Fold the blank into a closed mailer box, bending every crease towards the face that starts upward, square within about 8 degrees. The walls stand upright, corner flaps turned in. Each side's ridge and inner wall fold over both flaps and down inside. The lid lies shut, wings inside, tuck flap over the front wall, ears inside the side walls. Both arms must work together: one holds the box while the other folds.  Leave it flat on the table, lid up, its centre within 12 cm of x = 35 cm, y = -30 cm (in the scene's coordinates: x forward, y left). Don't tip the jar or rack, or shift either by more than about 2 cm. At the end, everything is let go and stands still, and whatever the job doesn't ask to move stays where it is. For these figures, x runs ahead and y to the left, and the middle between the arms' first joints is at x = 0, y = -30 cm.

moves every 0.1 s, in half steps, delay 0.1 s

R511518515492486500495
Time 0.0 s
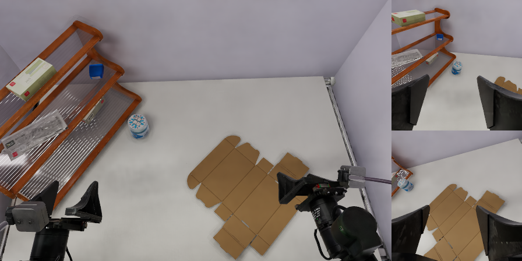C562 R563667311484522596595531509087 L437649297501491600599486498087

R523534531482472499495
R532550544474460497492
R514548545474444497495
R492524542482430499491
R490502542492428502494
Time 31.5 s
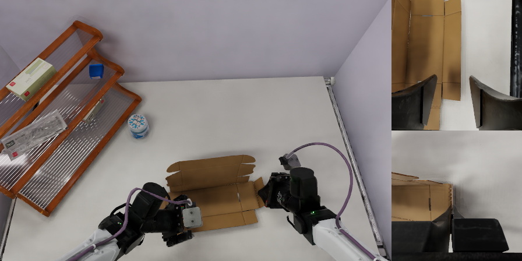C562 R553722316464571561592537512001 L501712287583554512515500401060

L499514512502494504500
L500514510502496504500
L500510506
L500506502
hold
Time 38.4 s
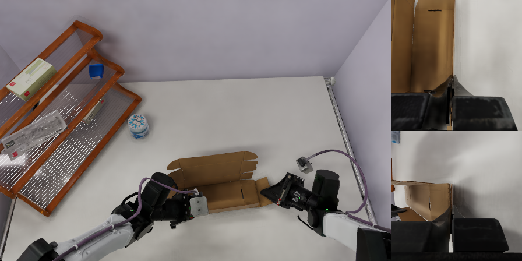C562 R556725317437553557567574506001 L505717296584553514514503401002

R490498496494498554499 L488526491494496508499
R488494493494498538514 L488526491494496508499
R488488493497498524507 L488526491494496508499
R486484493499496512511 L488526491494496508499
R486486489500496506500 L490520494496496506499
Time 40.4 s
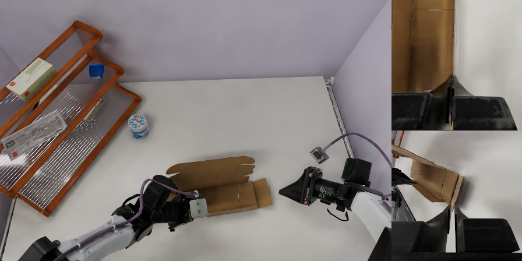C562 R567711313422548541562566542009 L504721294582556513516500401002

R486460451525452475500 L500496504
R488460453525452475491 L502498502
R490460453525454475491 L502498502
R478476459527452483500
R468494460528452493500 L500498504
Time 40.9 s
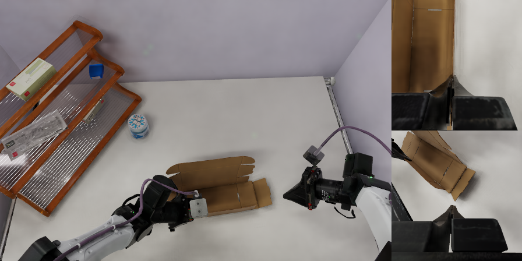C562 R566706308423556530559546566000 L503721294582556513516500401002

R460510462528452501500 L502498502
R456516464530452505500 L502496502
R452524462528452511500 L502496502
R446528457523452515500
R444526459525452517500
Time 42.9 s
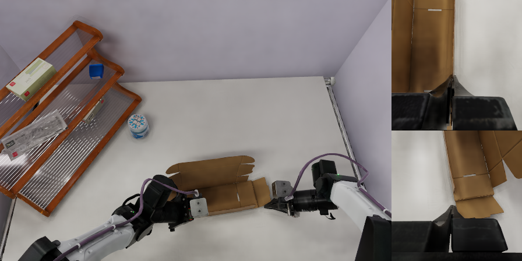C562 R554719301414551502500496600000 L503721295581557514517500401002

R477490475489498516500 L502498500
R485490481489498512500 L502498498
R491492488494500508500
R496496492
hold
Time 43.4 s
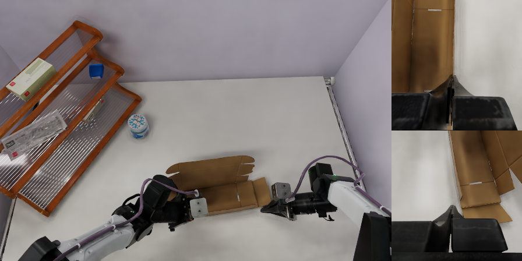C562 R551717298411545499498500600000 L503721295581557514517500401002

hold
hold
hold
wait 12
R490508502500498500500
R478516499498498502500
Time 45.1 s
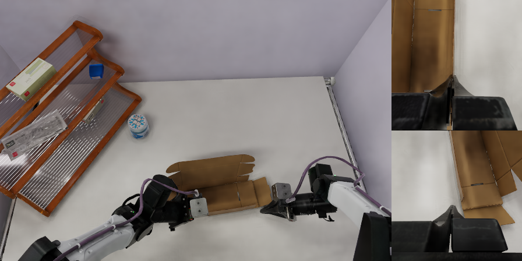C562 R551717297410544498498500600000 L504721295582556514516501401002

R466522496498496504500
R458526496496496506500
R465516512498498508500
R473508529498500508500
R478502539496502508500
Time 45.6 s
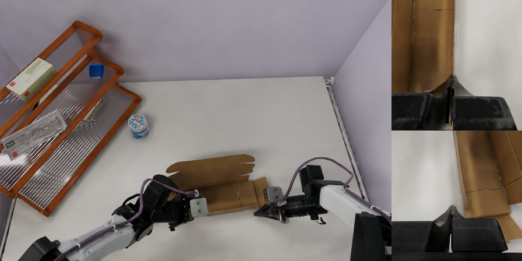C562 R547721296411545495495500600000 L504721295582556514516501401002

R480498545496502508500
R478492551500502508500
R474488549502502508500
R470490543502500506500
R468490541500500506500
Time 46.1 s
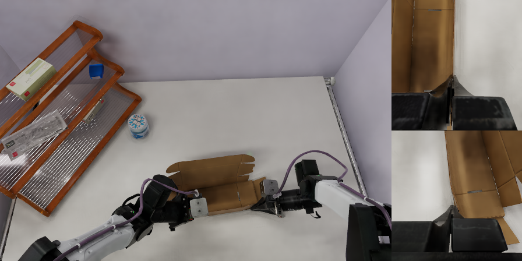C562 R544723300411545495496502600000 L504721295582556514516501401002

R468490539502500508500
R470492533500502508500
R469492529500502508500
R467490525500500508500
R492488544500500508500
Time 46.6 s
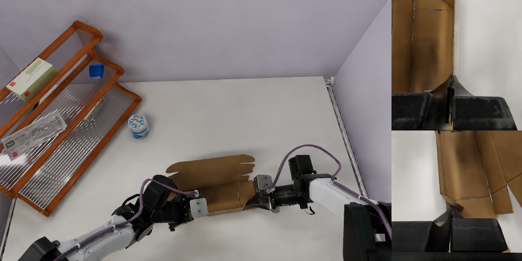C562 R541722304411545496496502600000 L504721295582556514516501401002

R519488561500500508500
R527488563500500508500
R539486564500500508500
R542482554500496508500
R528482541500494506500
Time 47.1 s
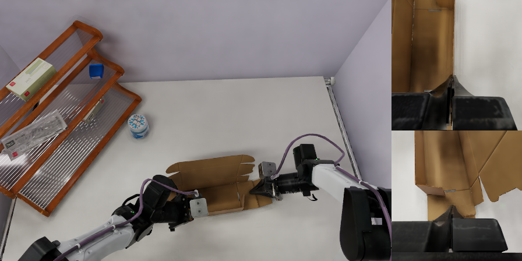C562 R545722314411545498498501600000 L504721295582556514516500401002

R512492553499496516500
R497502558495496526500
R488508578494496534500
R477506557497498528500
R467494525499500520500
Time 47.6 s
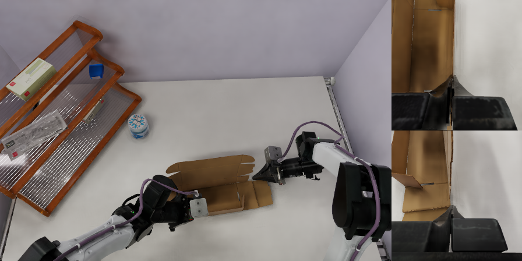C562 R548724326408538495495502600000 L504721295582556514516500401002

R458484502499502514500
R452486500502502510500
R463486478502500508500
R482486463
R490482459
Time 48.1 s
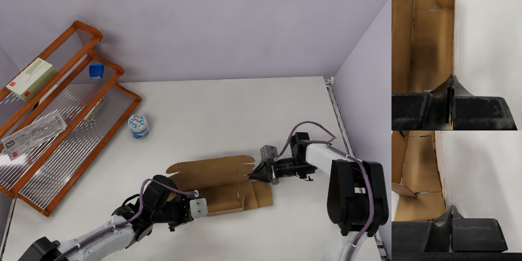C562 R543725326406533495495502600000 L503721294582556513516500401002

R486480457 L502498508
R474480459496500504500 L501498512
R462484458492500506500 L501498514506496500499
R454488462488500505500 L501498516506496500499
R455488482496500506500 L501498512
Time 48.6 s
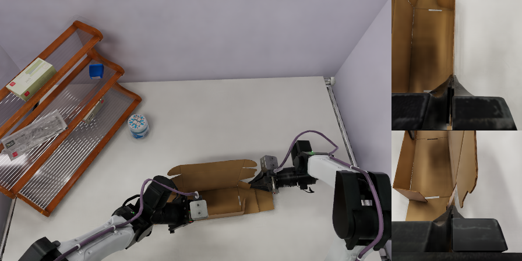C562 R541723317406533496496501600000 L504721293582556511514499401002

R488482499502502500500 L502498510
R512476505504502496500 L502498506
R526476501502502492500
R532478497502500490500
R532480499505500488500
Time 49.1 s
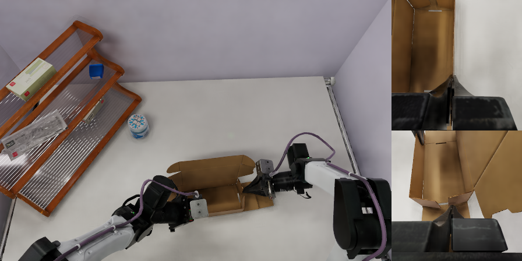C562 R540722314406534495496504600000 L504721294582556513516501401002

R526482503504498490500
R522480507506498490500
R522480509506496490500
R522480509508498490500
R522480511508498492500
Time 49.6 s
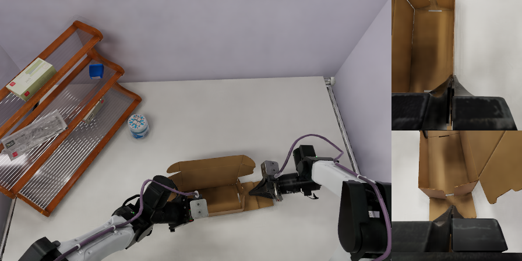C562 R544721312408539495497505600000 L504721294582556513516501401002

R517482513508498494500
R511484513506498496500
R505486514506498496500
R503486514506498496500
R503486516508498496500
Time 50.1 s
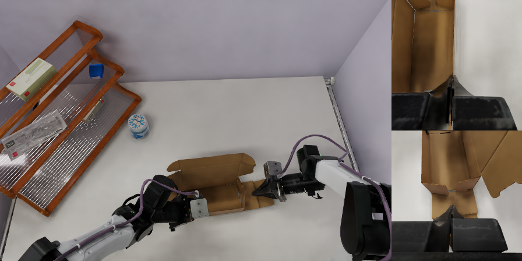C562 R546720312409541495497505600000 L504720295582556513516501401002

R503486516508498498500 L498504498
R501488514508498498500 L498504498
R502492510 L498504498
R500496502 L498504498
L498504498
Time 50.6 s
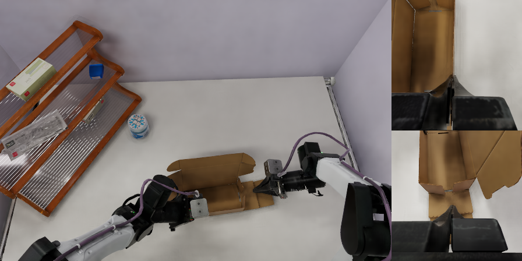C562 R547719313409542496496502600000 L504720295582556513516501401002

hold
hold
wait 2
R510490500490512500514
R518480499480524497508
R528470499472534497512
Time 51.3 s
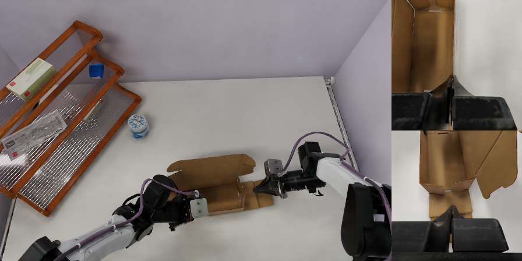C562 R547718314409542496497502600005 L504720295582556513515501401002

R532470495466540496500
R535478490460542496511
R533486485454544496507
R531488487454544498512
R531488487454544498508
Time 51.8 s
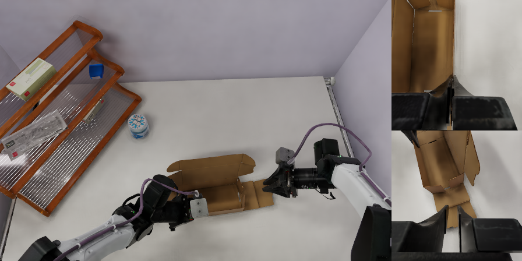C562 R553709315412545510520516597020 L504720295582556513515501401002

R531488489456544498512
R533488489456544498507
R533488489456546498511
R533488489456546498507
R526504493460548506505
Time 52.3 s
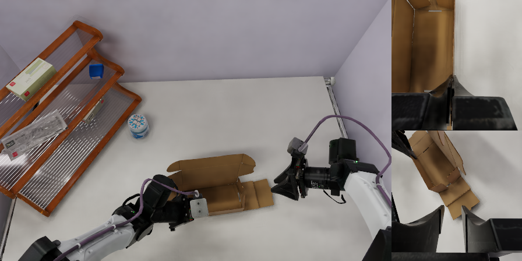C562 R559702314417551522543534584036 L504720295582556513515501401002

R520520497463550514500
R516534501469552521500
R514538507473554525500
R513530517479554525500
R515524523483556525500
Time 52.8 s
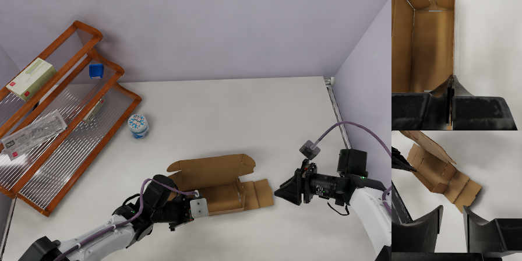C562 R562705312421551535561553559039 L504720295582556513515501401002

R515518527487554525500
R517518529487556525500
R517518529487556525500
R519520529487556525500
R521518529489556526500
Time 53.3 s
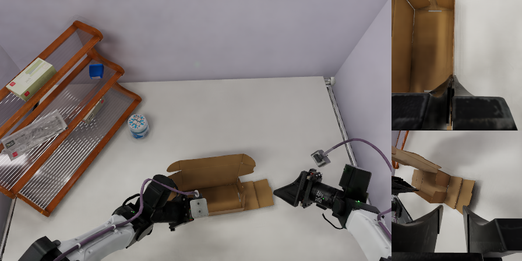C562 R564709313429546553567567532039 L504720295582556513515501401002

R523516531489558524500
R517518529495544516500
R511518529502530510500
R507518526506518504500
R501522520504510502500
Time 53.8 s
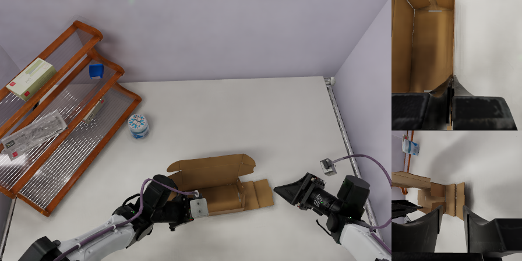C562 R566713315439544566564576510039 L504720295582556513515501401002

R497528512502506502500
R494530508
R492532504
R492530502
R494522502
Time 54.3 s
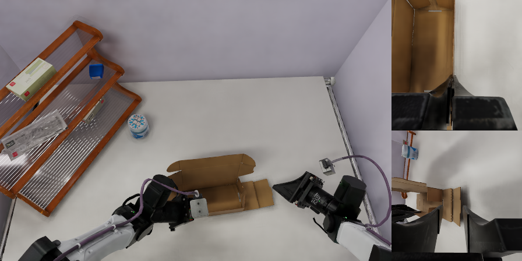C562 R566715317440542568564577508039 L504720295582556513515501401002

R498516502
R498514502
R498516500
R496516498
R496514498
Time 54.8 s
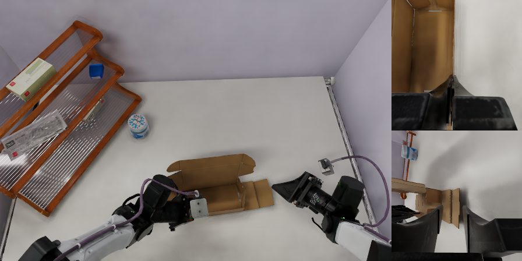C562 R565717318441542569564577508039 L504720295582556513515501401002

R498504502
R502496506
R502496506
hold
hold
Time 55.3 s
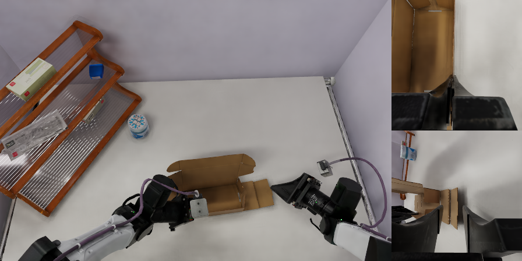C562 R565718318441542569564576508039 L504720295582556513515501401002

hold
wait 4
R486508497502502498500
R470514499504504498500
R460512496504504498500
R464502504506504498500
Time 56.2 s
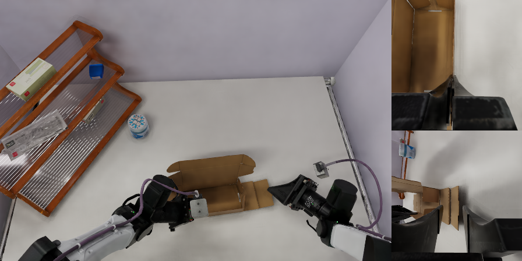C562 R562720316441543568564576508039 L504721294582556513515501401002

R485488515510506498500
R489484518510508498500
R489488512508506498500
R484490507506504498500
R488490507506504500500
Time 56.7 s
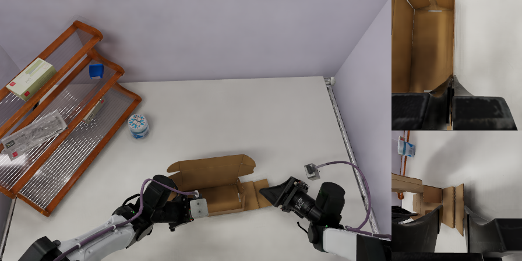C562 R556721316441542569565576509039 L504721294582556513515501401002

R496492510506504500487
R500496510506504500487
R502500510504504498478
R500504506504504498486
R500504506504502498477
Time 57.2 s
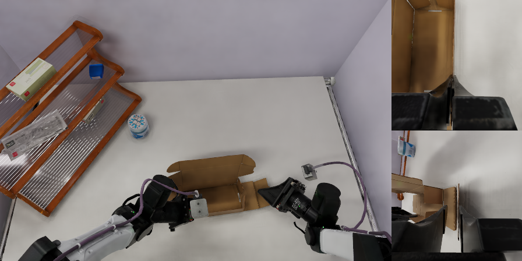C562 R555721316442542570565576508018 L504721294582556513515501401002

R500506506506502500485
R500502506506502500493
R500496506
R500492506
R500492506 L504496500
